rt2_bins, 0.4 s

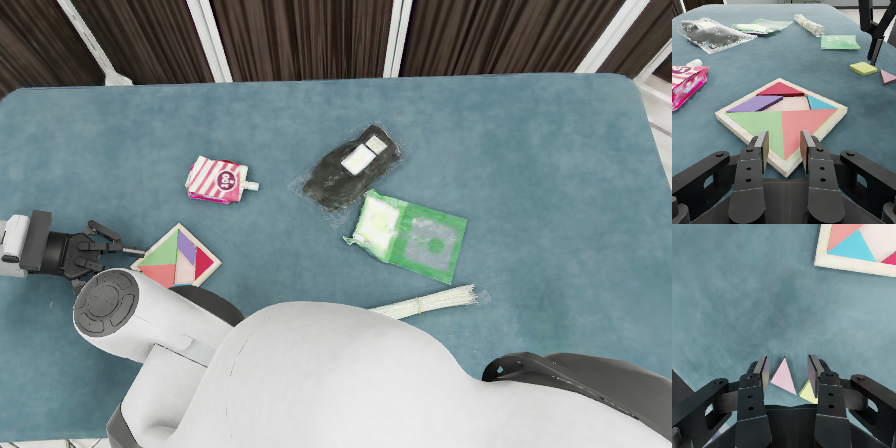R 314 226 52, -1 1 -100, 90 -44 -1, 36. L 453 380 27, 9 -89 -45, -100 -10 0, 29. Camera 241 -13 833, 37 4 -93, 10 -100 0

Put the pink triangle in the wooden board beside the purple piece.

0 121 123 122 128 128 153 148 128 128 128 128 128 128 167
